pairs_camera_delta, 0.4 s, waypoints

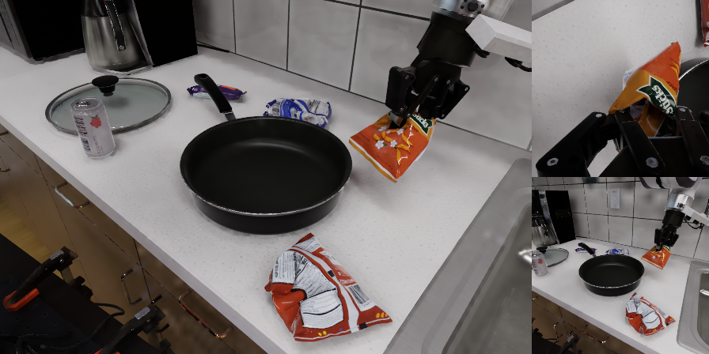R 207 -65 587, -27 84 48, -88 -2 -47, 37. Camera 423, 0 -80 -60

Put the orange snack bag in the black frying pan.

position x=-87 y=-4 z=-8 rotation rx=+0.2 ry=+27.0 rz=+19.0 grip=+1
